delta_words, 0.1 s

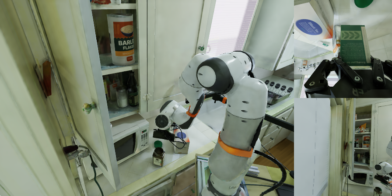R 136 732 858, 18 67 72, -97 -1 25, 62. Camera 940, 0 51 86, 100 0 0

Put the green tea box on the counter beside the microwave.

R left 27 down 73 away 55 tipnear 2 ccw 8 close 1
